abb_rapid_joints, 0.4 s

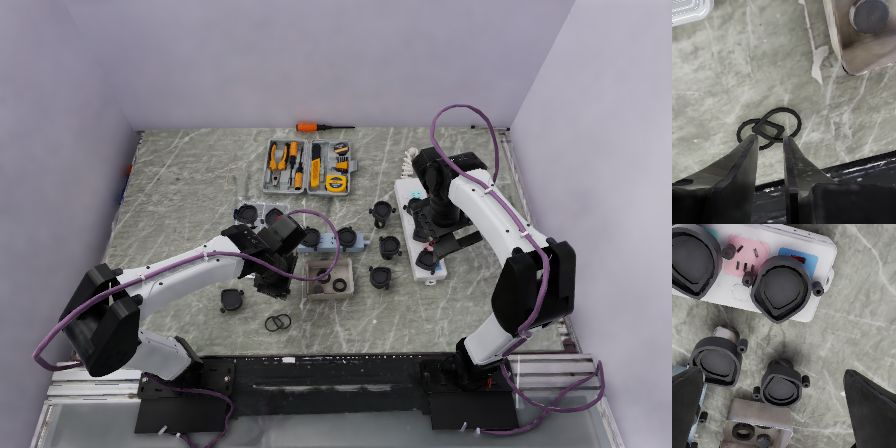R joints 17 91 79 -78 15 88, 268 -235 140, 7 -24 -97, -95 -31 2, 88. L joints -47 82 55 -48 -3 -32, 172 104 78, 22 -16 -96, -27 -96 9, 16. Camera -185 -1 953, 52 -2 -85, -2 -100 1
T_ROB_R: MoveAbsJ [16.7,91.5,78.8,-78.0,14.7,88.2], vmax, fine, tool0;
T_ROB_R: g_MoveTo 87.8;
T_ROB_L: MoveAbsJ [-47.1,81.6,54.8,-48.2,-3.3,-31.9], vmax, fine, tool0;
T_ROB_L: g_MoveTo 16.0;

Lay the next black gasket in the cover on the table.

T_ROB_R: g_MoveTo 88.0;
T_ROB_L: MoveAbsJ [-54.7,84.4,52.3,-48.4,-11.0,-50.9], vmax, fine, tool0;
